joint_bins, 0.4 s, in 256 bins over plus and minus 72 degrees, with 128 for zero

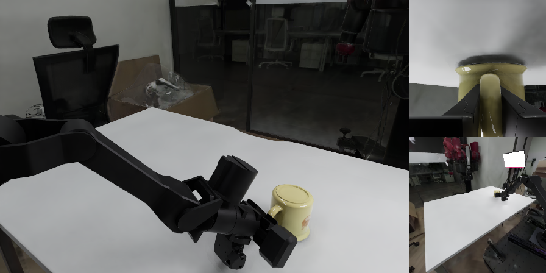R joints -34 150 100 17 -5 177, 554 -350 40, 75 -39 -54, 46 89 0, 11. Camera 98 -471 451, 77 48 -42, 52 -85 -2

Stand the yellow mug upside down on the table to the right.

128 128 131 119 129 127 32
